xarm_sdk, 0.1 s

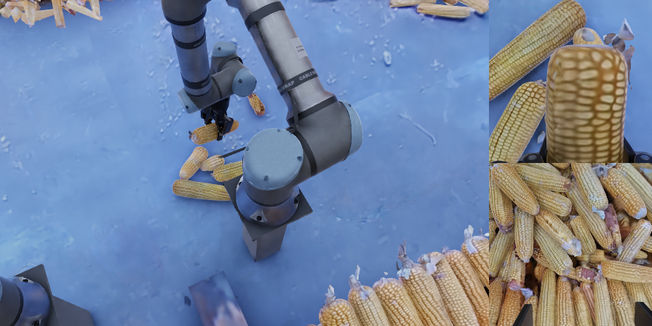R 368 -368 843, 46 -1 -89, 0 -100 1, 87. L -394 320 117, 31 -32 -89, -93 -31 -21, 56. Camera 327 82 1410, -40 20 -90, 44 90 0
right.set_servo_cartesian([368.0, -367.9, 843.4, 179.3, -27.5, 0.5])
right.set_gripper_position(843)
left.set_servo_cartesian([-394.4, 320.1, 116.9, -166.7, -23.2, -76.7])
left.set_gripper_position(547)

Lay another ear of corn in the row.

right.set_gripper_position(850)
left.set_servo_cartesian([-455.6, 430.2, 97.4, -165.3, -13.7, -101.6])
left.set_gripper_position(155)
